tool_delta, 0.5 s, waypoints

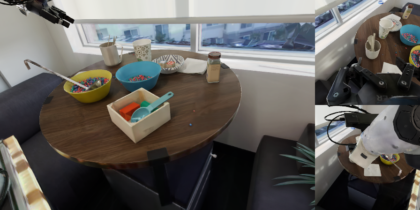R -401 139 847, 75 65 12, 17 -1 -99, 88. Camera 354, -7 60 80, 99 11 0

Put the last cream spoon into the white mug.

done
